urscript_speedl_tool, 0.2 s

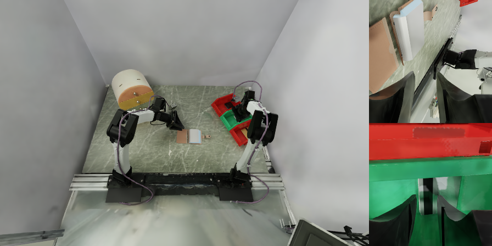R 413 926 607, -1 93 37, 90 -16 42, 27. L 8 871 500, 90 44 -3, 44 -90 0, 24. Camera 956, 3 85 52, 100 -3 0

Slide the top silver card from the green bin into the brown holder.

speedl(in_tool([-0.005, -0.016, 0.024, 0.06, -0.03, 0.01]), a=5) # right
rq_move(179) # right
speedl(in_tool([0.000, 0.000, 0.000, 0.00, 0.00, 0.00]), a=5) # left
rq_move(184) # left
